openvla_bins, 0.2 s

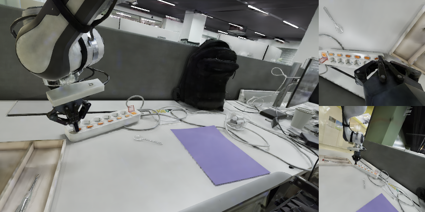R -281 74 529, -3 87 50, -68 35 -65, 0. Camera 361, 18 -92 -36

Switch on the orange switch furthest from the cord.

133 113 126 128 128 128 0
